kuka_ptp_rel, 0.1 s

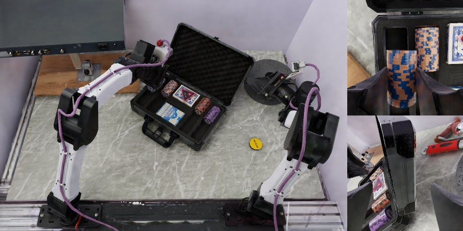R joints -25 108 50 56 -59 39, 447 -341 161, 83 56 -2, 42 -63 -66, 84. L joints -28 127 107 -29 7 7, 491 29 96, 52 -42 -75, -61 -79 2, 40. Camera -180 -10 958, 51 -3 -86, -1 -100 2

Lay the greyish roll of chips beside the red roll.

R: GRIP(85.1)
L: PTP_REL {A1 -0.03, A2 0.22, A3 -0.05, A4 0.34, A5 -0.04, A6 -0.06}
L: GRIP(26.2)
